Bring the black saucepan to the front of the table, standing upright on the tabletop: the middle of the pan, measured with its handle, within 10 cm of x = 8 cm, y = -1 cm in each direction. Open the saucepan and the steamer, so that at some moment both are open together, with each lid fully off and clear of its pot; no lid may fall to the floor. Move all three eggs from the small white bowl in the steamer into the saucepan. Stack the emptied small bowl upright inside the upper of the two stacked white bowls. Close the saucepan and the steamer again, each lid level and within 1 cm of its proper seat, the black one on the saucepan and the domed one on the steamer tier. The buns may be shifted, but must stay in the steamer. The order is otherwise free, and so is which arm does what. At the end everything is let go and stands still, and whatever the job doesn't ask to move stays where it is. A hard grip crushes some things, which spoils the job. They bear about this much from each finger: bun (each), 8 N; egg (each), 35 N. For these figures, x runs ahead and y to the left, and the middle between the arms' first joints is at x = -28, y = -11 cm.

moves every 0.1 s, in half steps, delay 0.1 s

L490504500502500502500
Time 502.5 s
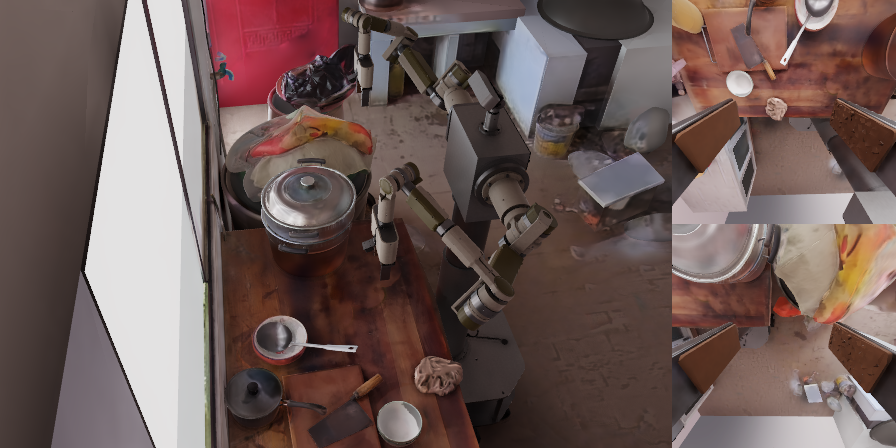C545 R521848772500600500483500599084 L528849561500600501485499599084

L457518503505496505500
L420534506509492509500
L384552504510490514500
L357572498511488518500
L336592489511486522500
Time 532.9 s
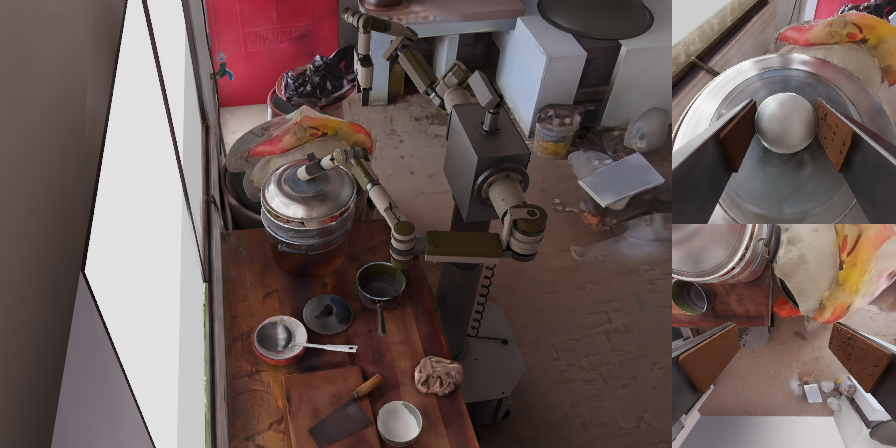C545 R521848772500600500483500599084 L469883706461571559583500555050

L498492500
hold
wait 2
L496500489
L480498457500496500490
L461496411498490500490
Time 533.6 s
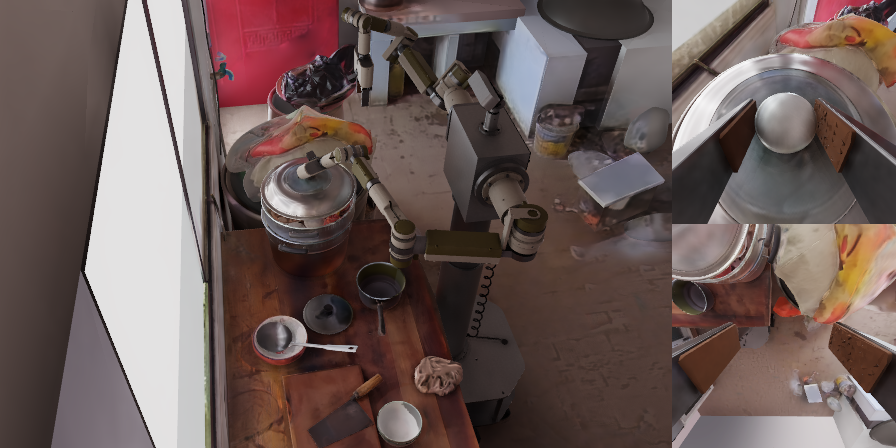C545 R521848772500600500483500599084 L468882704461571559583500556050

L449494371498484500490
L444492336500480500490
L447490306500476500490
L454488285500474500490
L470488275500474500490
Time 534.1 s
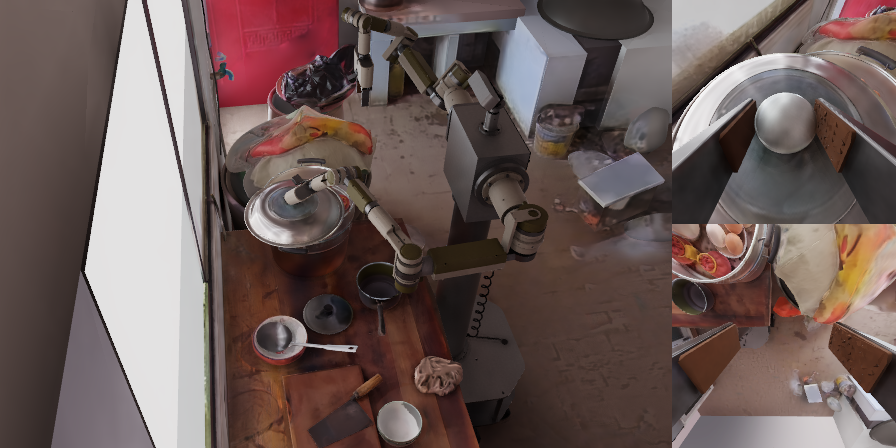C545 R521848772500600500483500599084 L456880665452572551573500568050

L487488271500472500490
L504488278500472500490
L520488293500474502490
L531490315500476502490
L537492342500478500490
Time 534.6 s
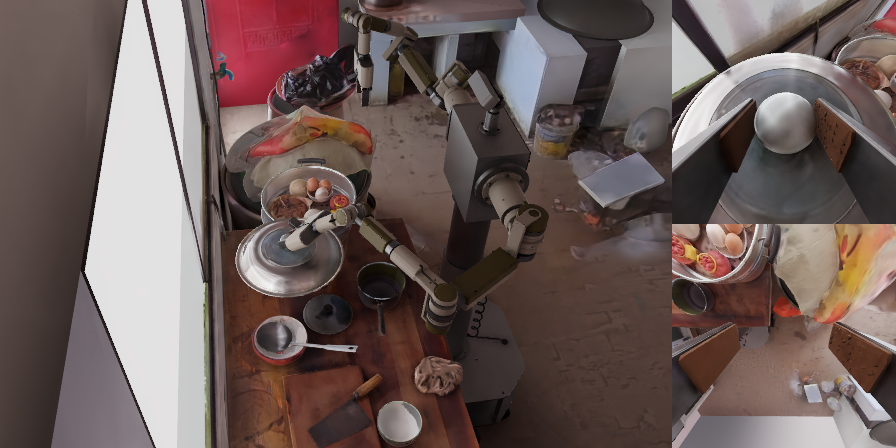C545 R521848772500600500483500599084 L457877610441571538555501583050

L536492374502482500490
L530494408502486500490
L519498444500492500490
L507498479
L503498496
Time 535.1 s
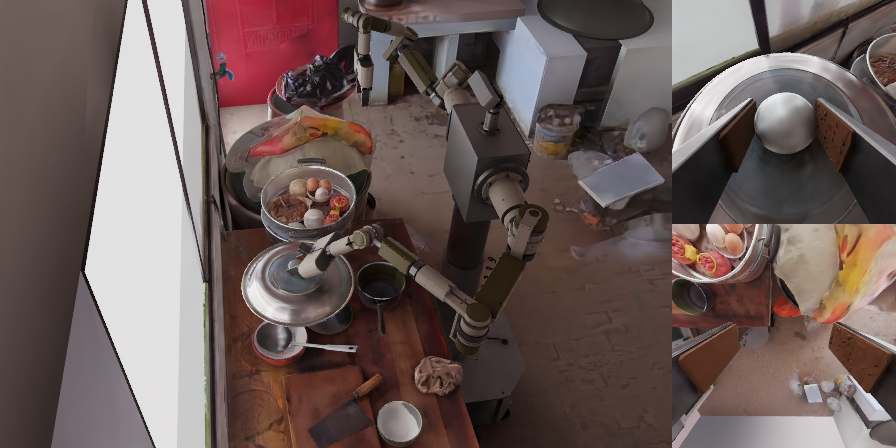C545 R521848772500600500483500599084 L464876585437571531544500590050

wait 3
R500496502
R499488508495504503500
R498474514489510506500
R499460522484514512500
R499448530477518515500
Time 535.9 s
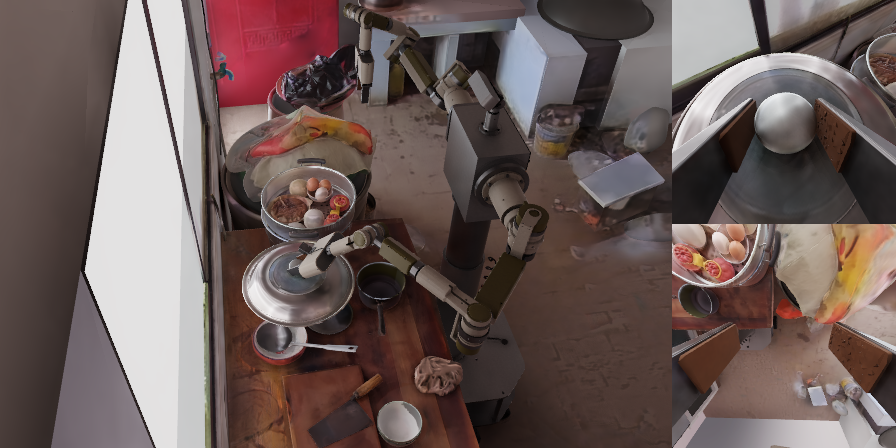C545 R521845773497600495487505599084 L464875585437571531544500590050

R504438537471520516500
R509430544467522519500
R515426549460524524500
R522422556453522527500
R531422561449520529500
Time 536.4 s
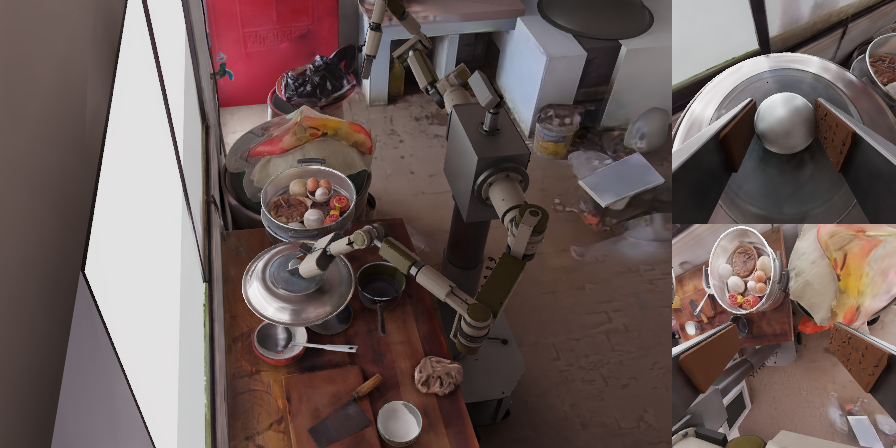C545 R524827784476592468502533594084 L464875585437571531544500590050

R541424565443520532500
R548432568436516535500
R554440571434510536500
R559452574429506540500
R564468573427500541500
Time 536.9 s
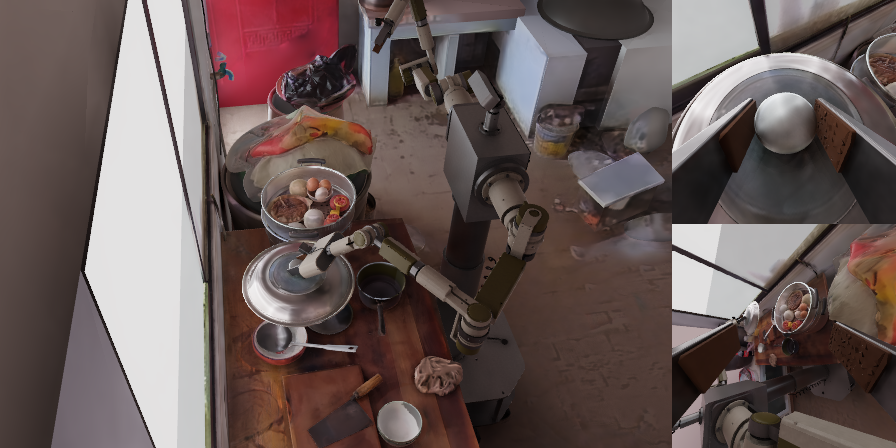C545 R536810802448551432496578562084 L464875585437571531544500590050

R562484570426494545500
R556498567424488547500
R549514560424480549500
R538530552428476550500
R524542544430470550500
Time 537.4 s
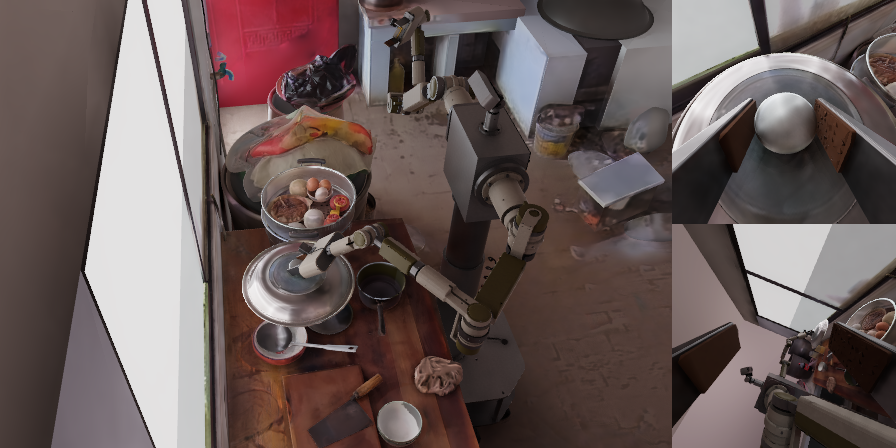C545 R551808818451475416457590498084 L464875585437571531544500590050

R509544532433466554500
R493548519437462555500
R477548507441458554500
R462544494445456554500
R450536482449456553500
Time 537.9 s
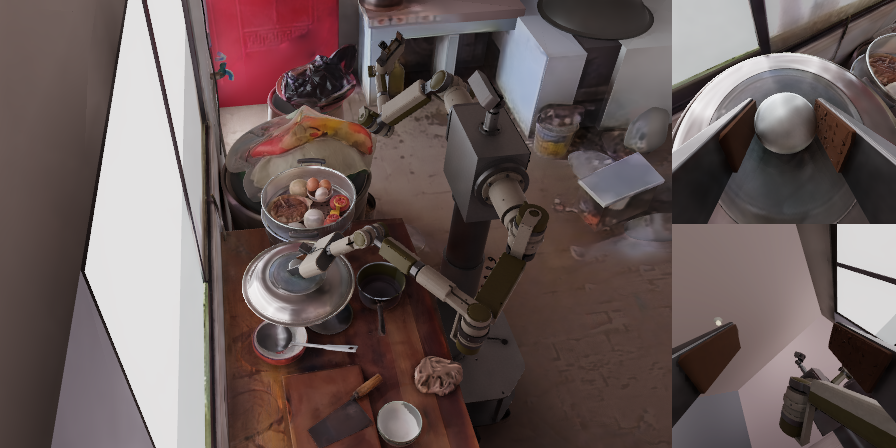C545 R550820825503420441436544437084 L464875585437571531544500590050

R440526470454456550500
R435514460460454548500
R434502453466456547500
R435492449471458544500
R440484446474462538500
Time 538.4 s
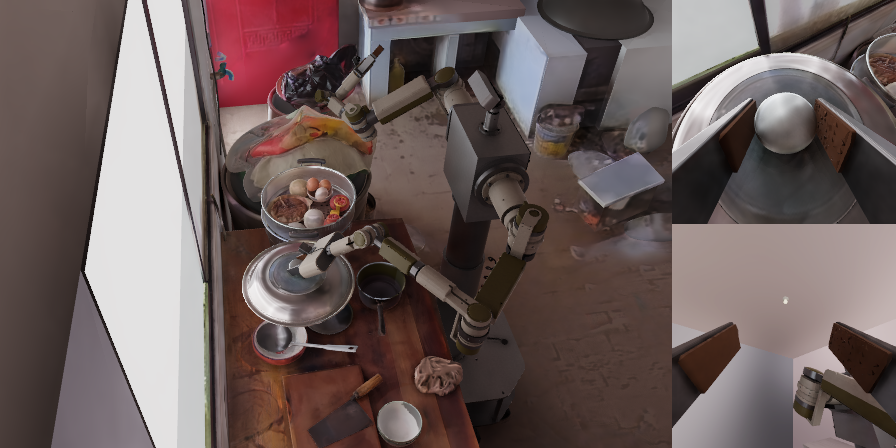C545 R535824816556418485460490409084 L464875585437571531544500590050

R446478445478466535500
R455474449483468532500
R464474456488472526500
R471478463491480521500
R480482473492486515500
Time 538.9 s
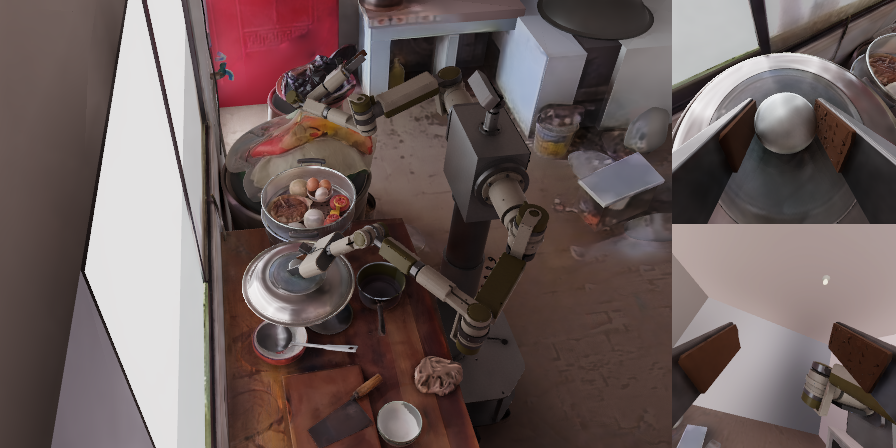C545 R523819803576437516493468405084 L464875585437571531544500590050

R488488484496490510500
R495496493
hold
hold
hold
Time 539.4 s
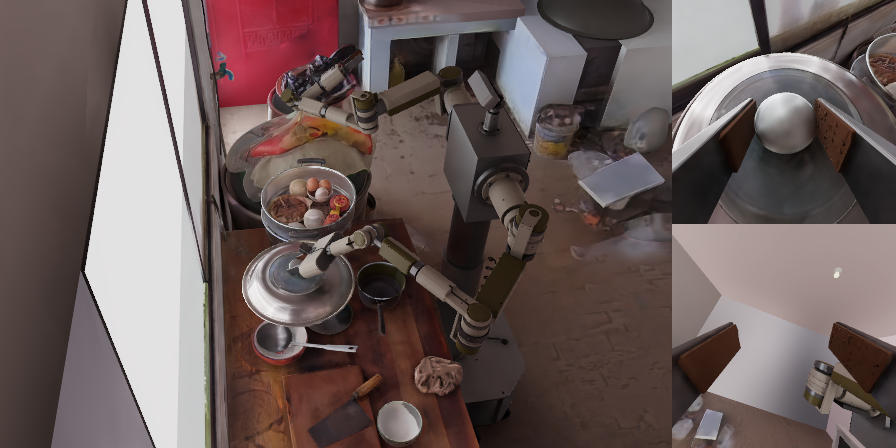C545 R521817800579442522501466406084 L464875585437571531544500590050

hold
R498502502498498502500
R485512504493492507500
R469526505486484514500
R449538504479476521500
R429546499472470526500
R408552490467464529500
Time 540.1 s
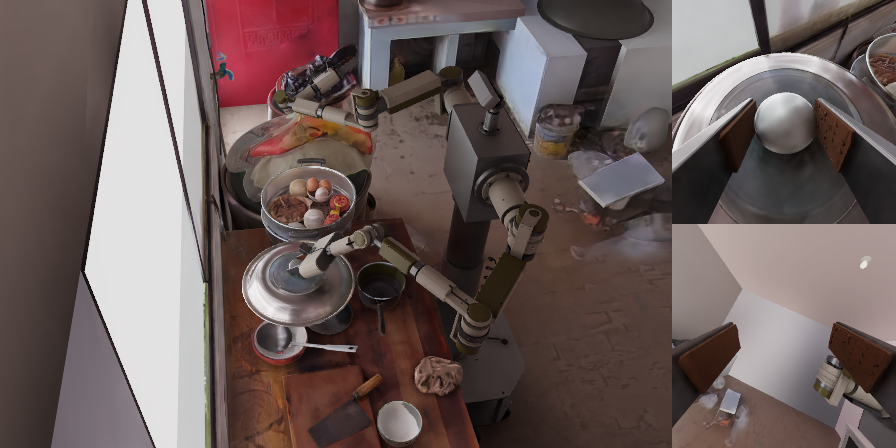C545 R513824802581456539518455413084 L464875585437571531544500590050

R391556473463458531500
R376556451457452532500
R364552424455448531500
R358542395453446529500
R363532366452442525500
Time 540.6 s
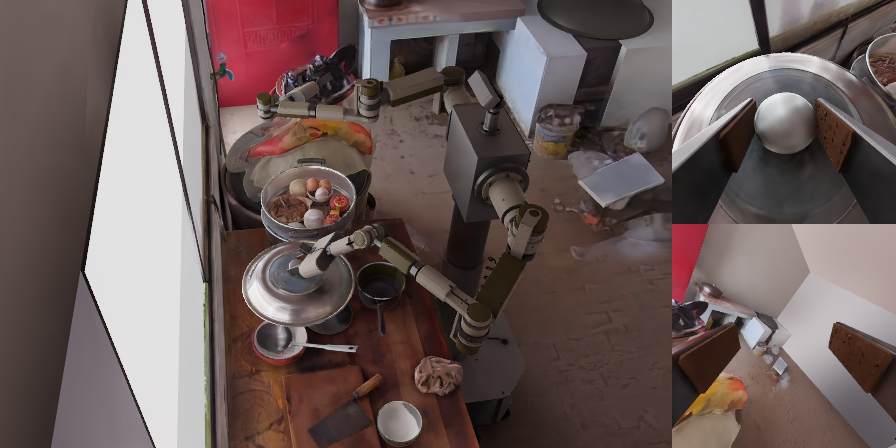C545 R481839789561501579563440452084 L464875585437571531544500590050

R377520339453440519500
R397510318455440515500
R420500308460442512500
R447492304463442506500
R475488310467446501500
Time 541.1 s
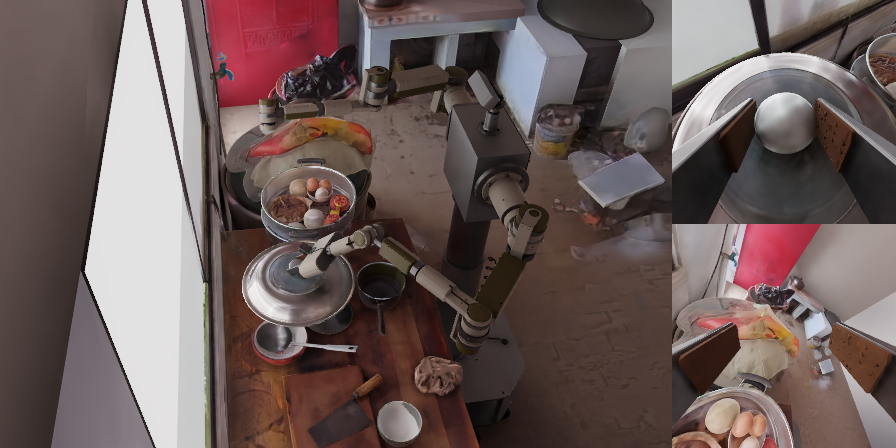C545 R453845744511544589581444518084 L464875585437571531544500590050

R501484320474450498500
R518486345480454497500
R528488373484462496500
R530490399489468494500
R527492427492478497500
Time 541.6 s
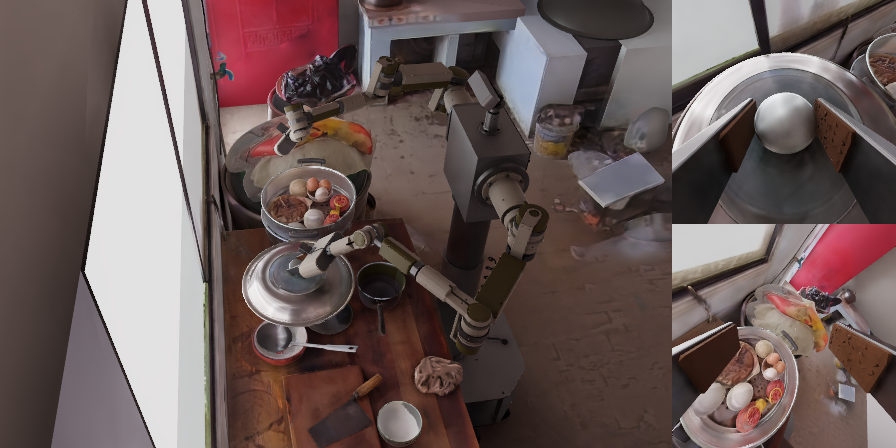C545 R455842702478562575562450560084 L464875585437571531544500590050

R518496460496488497500
R506498485
hold
hold
hold
